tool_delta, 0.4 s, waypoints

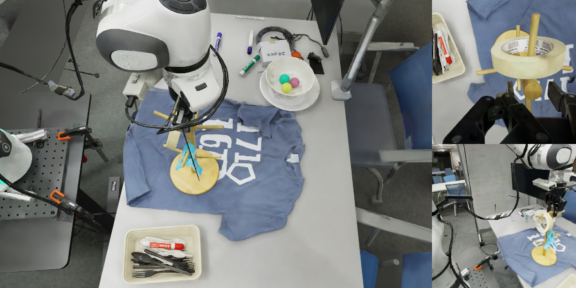R -58 651 388, -4 100 0, 25 0 97, 50. Camera 997, 1 90 44, 100 -1 0

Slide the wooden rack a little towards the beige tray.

R499500504500496500460
